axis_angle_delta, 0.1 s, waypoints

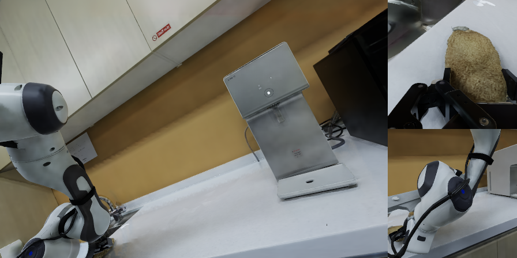R 512 502 13, 72 47 -51, 55 -84 1, 66. Camera 37 -302 274, 93 36 4, 34 -83 -44

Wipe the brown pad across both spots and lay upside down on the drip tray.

position: -0.6 0.8 -0.4; rotation: -0.04 0.68 0.73 1.4; gripper: 5.5
